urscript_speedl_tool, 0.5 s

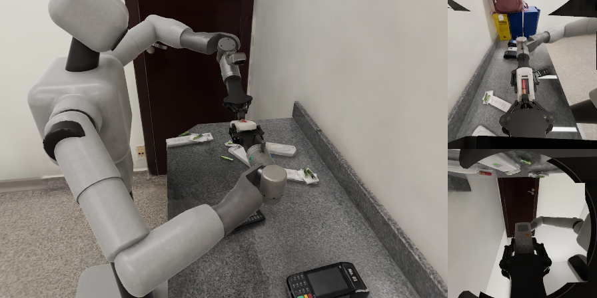R 59 461 792, -21 -3 98, -98 0 -21, 49. L 56 446 823, 18 49 -85, -98 0 -21, 0. Camera 666, 0 56 83, 100 -1 0

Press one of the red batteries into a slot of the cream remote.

speedl(in_tool([0.001, -0.001, -0.001, 0.00, 0.00, 0.00]), a=5) # right
rq_move(151) # right
speedl(in_tool([0.018, 0.000, 0.021, 0.00, -0.01, -0.01]), a=5) # left
rq_move(202) # left
